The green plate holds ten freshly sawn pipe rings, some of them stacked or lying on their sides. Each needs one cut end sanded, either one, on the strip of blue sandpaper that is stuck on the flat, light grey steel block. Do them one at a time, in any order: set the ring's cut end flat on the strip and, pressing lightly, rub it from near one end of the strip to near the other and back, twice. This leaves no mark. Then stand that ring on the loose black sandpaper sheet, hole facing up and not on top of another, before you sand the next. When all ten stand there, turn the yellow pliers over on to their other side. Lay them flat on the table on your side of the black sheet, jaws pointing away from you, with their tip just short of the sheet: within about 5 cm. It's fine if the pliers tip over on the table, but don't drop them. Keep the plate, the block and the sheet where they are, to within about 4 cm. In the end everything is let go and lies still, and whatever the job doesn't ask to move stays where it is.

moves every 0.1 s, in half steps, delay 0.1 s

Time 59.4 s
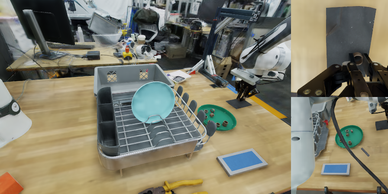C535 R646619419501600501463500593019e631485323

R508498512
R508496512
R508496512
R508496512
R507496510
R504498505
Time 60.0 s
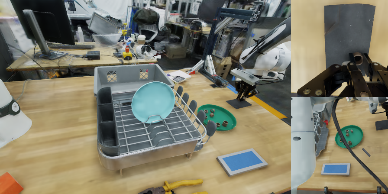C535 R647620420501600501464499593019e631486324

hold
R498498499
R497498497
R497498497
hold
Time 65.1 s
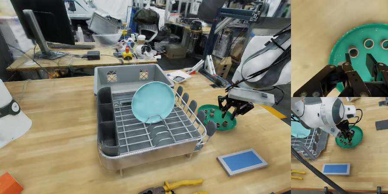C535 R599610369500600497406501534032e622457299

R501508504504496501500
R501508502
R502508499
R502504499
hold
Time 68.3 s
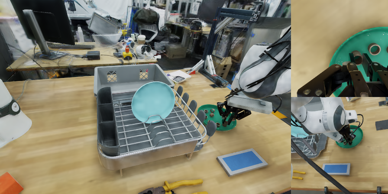C535 R600617368500600499405500532018e620460302

R502500501500500500482
R500500500500500500482
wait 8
R502474501
R502448501
R507426467500496500490
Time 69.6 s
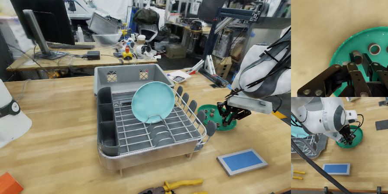C535 R600616368500600500405500532018e621458300

R515408429500492500490
R524420394498488499490
R527436376498488499490
R526452370498488499490
R517466404498490499490
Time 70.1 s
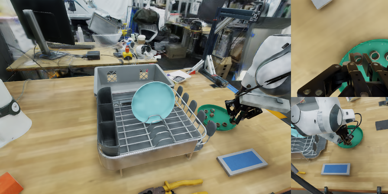C535 R602607358500600500404500528018e624452292

R514478411500490500490
R514486411502490499490
R516492402502490499490
R513492421502492499490
R511500422502492501490
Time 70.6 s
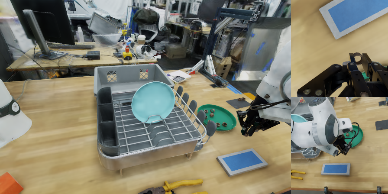C535 R605607342500600499402501522018e627447284

R511506428502492501490
R511512428502492501490
R511514435500492500490
R507508452
R503512472
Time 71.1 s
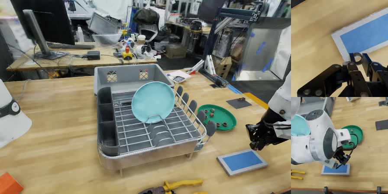C535 R608610329500600499402500518018e627446282

R500516485
R497520490
R500524492
R500526492500498500490
R500526494
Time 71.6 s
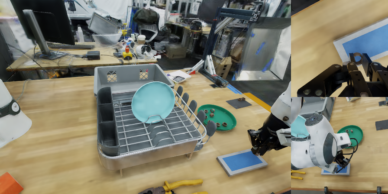C535 R608612326500600500401500516018e626447284

R501526496
R503524497
R504518499
R503512503
R502506506
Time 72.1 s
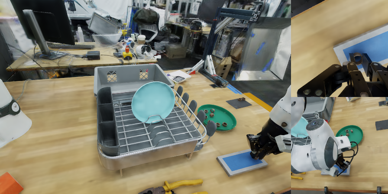C535 R608616325500600500401500515018e624449288

R502504506
R502502508
R502502506
R502504506
R501504504
hold
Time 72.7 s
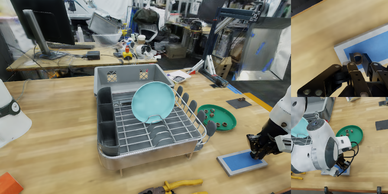C535 R608616325500600500401500516018e624450288

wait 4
R498502501
R498508501
R480514489
R461518480
R445516476
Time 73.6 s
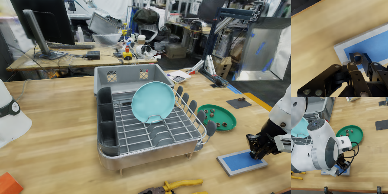C535 R608617326500600500401500516018e623450289

R429514470
R420514466
R417514465
R422514466
R426514467
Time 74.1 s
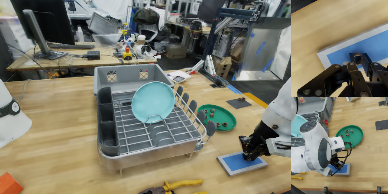C535 R599616324499600501401499515018e619450287

R429514468
R431512468
R431512468
R432512465495502495490
R441510469495502495490
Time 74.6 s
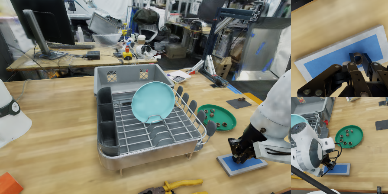C535 R588616321498600502401498514018e614451285

R453510472495502495490
R498504486495502495490
R541496499495504495490
R546496500496504495490
R564496505496504495490
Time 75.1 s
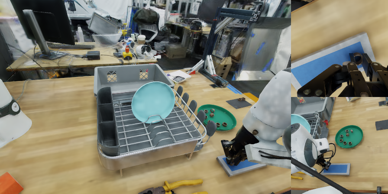C535 R583616319498600502401497514018e611451284

R574494504495502495490
R585494505495500495490
R591494506496500495490
R588494502
R583494500
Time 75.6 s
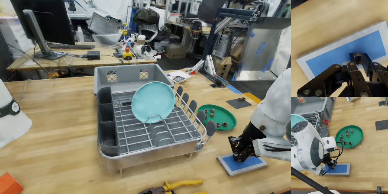C535 R592616323499600502401498516018e615451286

R583494500
R583494500
R583496500
R583496500
R572498496
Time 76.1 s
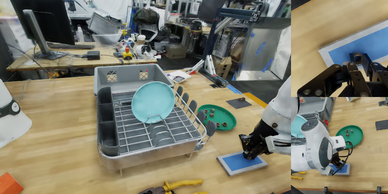C535 R602616326499600501401499516018e620450288

R561498495
R517498481
R477500471
R455502465
R441502460
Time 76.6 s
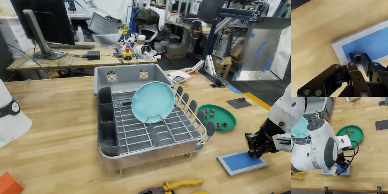C535 R607617327499600501401499515018e622450289

R430500459
R429502462
R433502467
R438506472
R442508477497504497490
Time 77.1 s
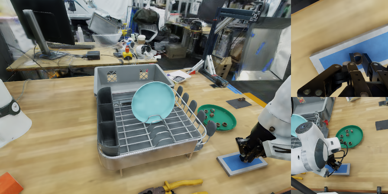C535 R596616322499600502401499513018e617450286

R444510476495504497490
R441512475495504497490
R439512474495504497490
R442510473495504497490
R449510473495504495490
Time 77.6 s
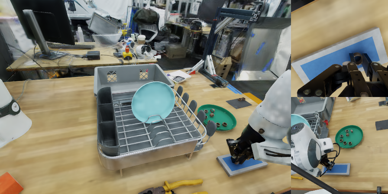C535 R587616320498600502401498514018e613451284

R491504484495504495490
R534496495495504495490
R541496499495504495490
R557496503495502495490
R569496503495502495490
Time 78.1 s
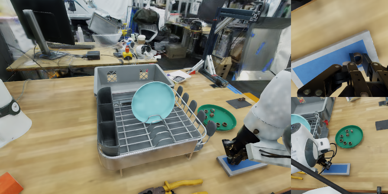C535 R585616320498600502401498515018e612451284

R580496503495500495490
R585498501495500495490
R587500498495500495490
R584498497
R584498497
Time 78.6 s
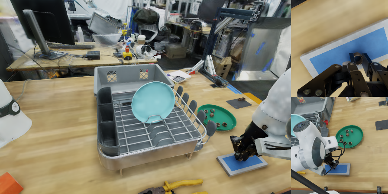C535 R594616324499600502401499516018e616451286

R579494494
R566494492
R559494490
R551498488
R546498487
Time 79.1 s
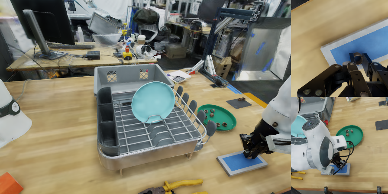C535 R603616326499600501401499516018e621450288

R544496488
R542496486
R542496486
R542496486
R540494487
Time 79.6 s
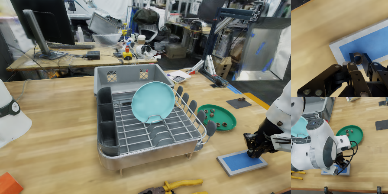C535 R607617327500600501401499516018e623450289

R534494486
R529494484
R524494483
R520494484
R500500500500500500490
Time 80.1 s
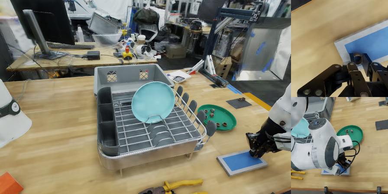C535 R609617327500600501401500516018e624450289

hold
hold
hold
hold
hold
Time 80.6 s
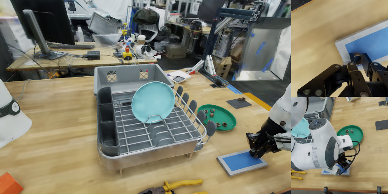C535 R609617327500600501401500515018e624450290

hold
hold
hold
hold
R500472500
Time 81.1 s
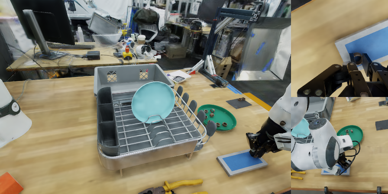C535 R609617327500600501401499516018e624450289

R500446500
R510436526500510500490
R518430551500520500490
R523434568500526500490
R525446580498528501490
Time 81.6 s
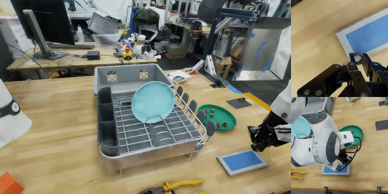C535 R611611332500600502402499522018e627447285

R524460587496530501490
R525470590496530501490
R516480566496522501490
R516488566496524501490
R518496570494526500490
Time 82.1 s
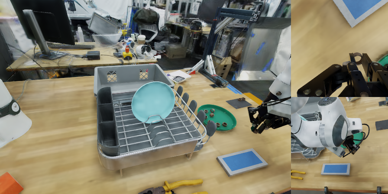C535 R616605348500600503407499538018e630446284

R521498581494530500490
R515500567494522502490
R514502571494522502490
R515502575494524502490
R518500586494528502490
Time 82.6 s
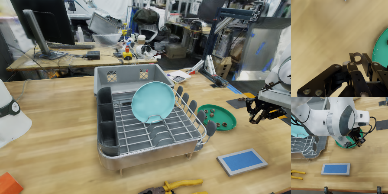C535 R621604360500600503414499551018e630449289

R511500570494522502490
R512502573494524502490
R513504577494526502490
R514504587495528504490
R509502568495522504490
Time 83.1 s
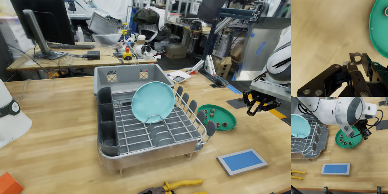C535 R626604373501600502423499564018e630453295

R510504572495522504490
R510504578495524504490
R513504590495528504490
R505504571495522504490
R507506575495522504490
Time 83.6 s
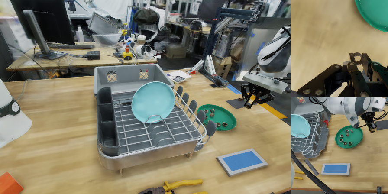C535 R631605387502600502433500575018e629458302

R506508579495524504490
R509508591497528505490
R502506574497522505490
R505510577495522505490
R504514582495524505490
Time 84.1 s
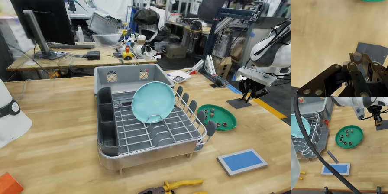C535 R636606400502600502445499584018e629465309

R507514592495528505490
R500510575497522505490
R498522567497520505490
R493528558497518505490
R492530554495518505490
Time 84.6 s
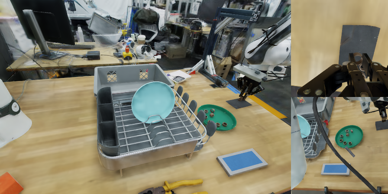C535 R641609412502600502458499591018e630473316

R491528550495516505490
R489520543495512505490
R486518531497508505490
R483514519497504505490
R480514512498502507490
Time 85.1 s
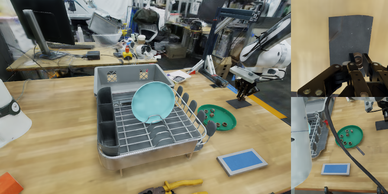C535 R643615418503600501465500594018e630481321

R479512508498502507490
R482510509498500507490
R481514507498500507490
R483516507498500507490
R481516507498500507490
R481516507497500505490
R481516507
R481516507
R481516507
R481516507
R481516507
R481516507
R481496507
R481476507
R477480507
R471486506497500505490
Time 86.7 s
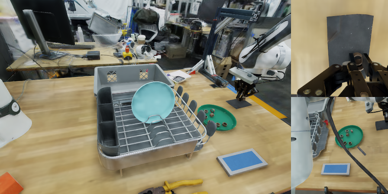C535 R643617418503600501466500594018e630482322

R472494504497500505490
R473502501497500505490
R475508501497500505490
R476510503497500505490
R476516503497500505490
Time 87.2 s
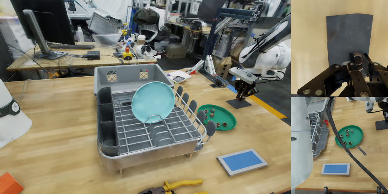C535 R643617418503600501466500594018e630482322

R478516502497500505490
R478516502497500505490
R478516502497500505490
R478516502497500505490
R478516502497500505490
R478516502497500505490
R478516502497500505490
R478516502497500505490
R478516502497500505490
R478496502497500505490
R478476502497500505490
R471480502497500505490
R468486503497500505490
R469492500497500505490
R469498500497500505490
R471504500497500505490
R473510499497500505490
R475516499497500505490
R475516499497500505490
R475516499497500505490
R475516499497500505490
R475516499497500505490
R475516499497500505490
R475516499497500505490
R475516499497500505490
R475516499497500505490
R475516499497500505490
R475500499497500505490
R475486499497500505490
R475484501497500505490
R477482500497500505490
R477482500497500505490
R477482500497500505490
R477482500497500505490
R477482500497500505490
R479484500497500505490
R481486499
R487490497
R495494497
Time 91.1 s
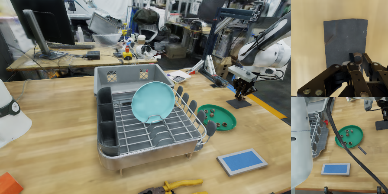C535 R641615419501600500467500594018e630482322

R501498498
R505500496
R505502496
R503502497
hold
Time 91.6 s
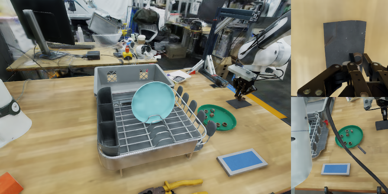C535 R640614419500600500467500594018e629482322

hold
hold
hold
hold
hold
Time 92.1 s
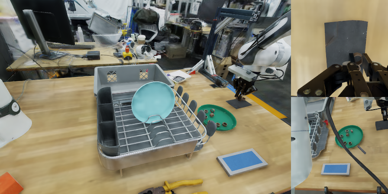C535 R640615418500600499467501594018e629482322

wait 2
R502506501
R502512501
R502518501
R503522503
R504526507
R505528509
R503526512
R504522513
